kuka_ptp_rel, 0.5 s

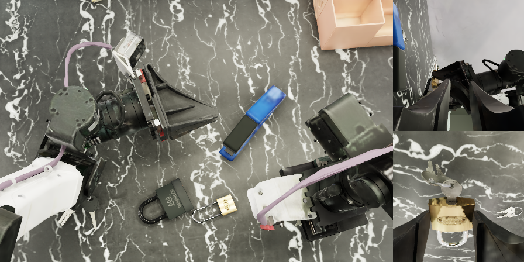R joints 27 82 58 -64 -17 -73, 199 -188 85, -9 26 -96, 98 19 -4, 47. L joints -26 118 50 66 49 -91, 338 -28 140, 27 -96 -2, 3 -1 100, 20. Camera 160 10 750, 24 -3 -97, -10 -100 1

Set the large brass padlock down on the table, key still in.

R: PTP_REL {A1 -3.00, A2 -2.55, A3 -10.51, A4 7.70, A5 -0.25, A6 -0.84}
R: GRIP(0.1)
L: PTP_REL {A1 0.00, A2 0.00, A3 0.00, A4 0.00, A5 0.00, A6 0.13}
L: GRIP(20.3)
